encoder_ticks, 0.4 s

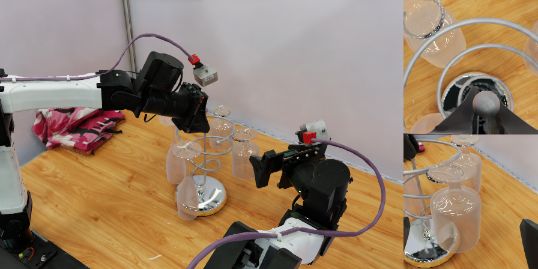R joints -6 78 42 50 -61 12, 367 -190 278, 55 82 11, 83 -56 -1, 93. L joints -42 96 90 -23 -12 -5, 389 0 264, 77 -42 -48, -48 -88 0, 5. Camera -237 -397 820, 66 43 -62, 55 -84 0
1978,2933,2522,2618,1348,2185,93,1565,3139,3073,1791,1915,1989,5

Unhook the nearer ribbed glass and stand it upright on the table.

1986,2933,2516,2618,1349,2188,93,1566,3133,3029,1849,1887,1988,0
